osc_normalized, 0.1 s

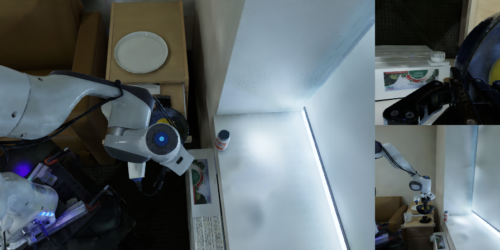R 398 -235 186, 16 23 -96, 67 69 28, 10. Camera 193 -508 1052, 35 29 -89, 65 -76 1

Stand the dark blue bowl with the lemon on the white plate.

[0.070, 0.139, -0.009, -0.002, 0.001, 0.016, 1.00]
